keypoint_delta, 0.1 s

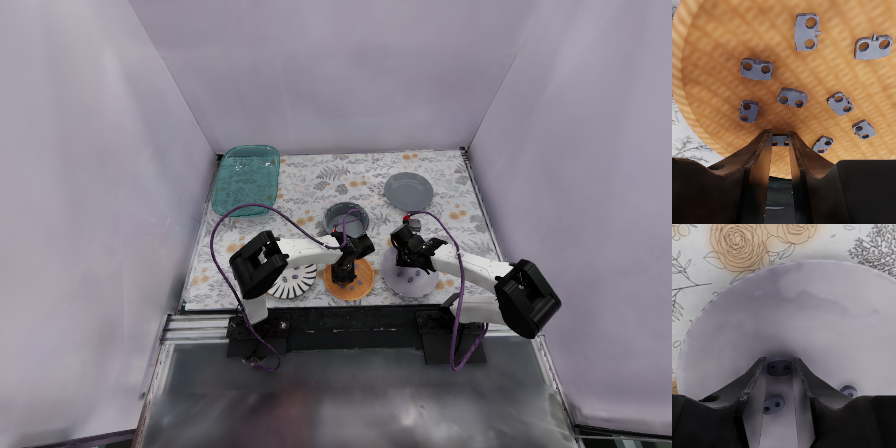R 215 912 395, 1 86 51, 100 4 -8, 20. L 1 921 318, -2 99 14, 100 2 3, 15. Camera 941, -2 86 51, 100 2 0

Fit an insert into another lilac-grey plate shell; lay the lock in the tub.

R501490504515504492475504495 L498491496488498508518499510
